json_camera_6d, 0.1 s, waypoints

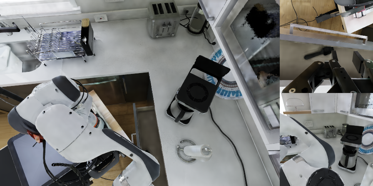R -12 429 742, -12 16 98, -28 -95 12, 34. Camera 1008, 0 -40 -92
{"arm": {"position": [-0.012, 0.429, 0.742], "rotation": [-0.952, 0.260, -0.160, -0.281, -0.952, 0.122], "gripper": 0.034}}

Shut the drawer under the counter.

{"arm": {"position": [-0.064, 0.499, 0.844], "rotation": [-0.975, 0.223, 0.002, -0.214, -0.936, 0.280], "gripper": 0.034}}
